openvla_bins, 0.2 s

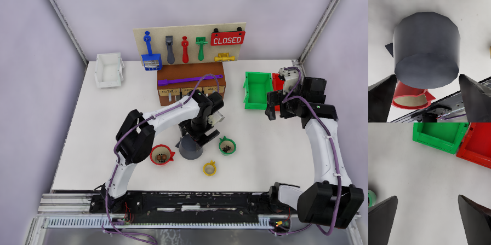R 351 -52 882, -16 -25 95, 97 -23 10, 84. L 31 75 968, 3 51 86, 63 66 -41, 84. Camera 957, -3 -49 -87

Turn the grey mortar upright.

128 128 128 128 128 128 254 129 129 131 128 128 128 255
